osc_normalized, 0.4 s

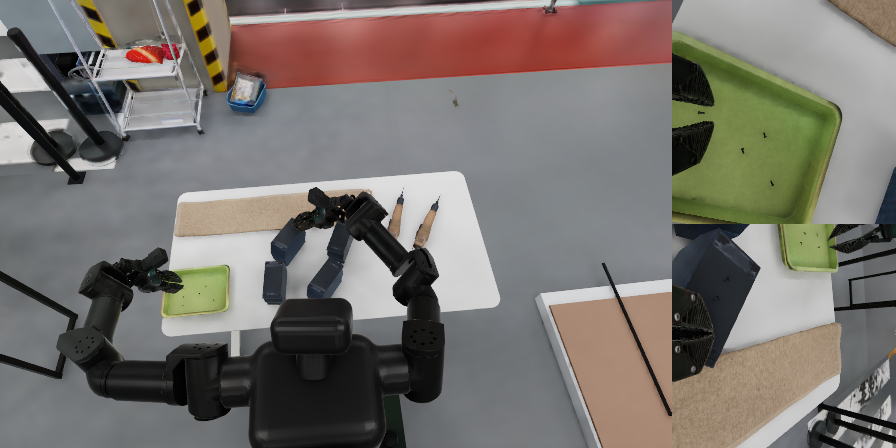R 589 75 123, 14 79 -60, 99 -17 1, 0. L 419 492 49, 18 -41 -89, -92 -39 0, 16. Camera -157 -48 1408, 50 -2 -87, -6 -100 -2

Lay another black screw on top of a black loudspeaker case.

[0.000, 0.000, 0.000, 0.000, 0.000, 0.000, 1.00, -0.010, 0.038, -0.094, 0.000, 0.000, 0.000, 0.64]
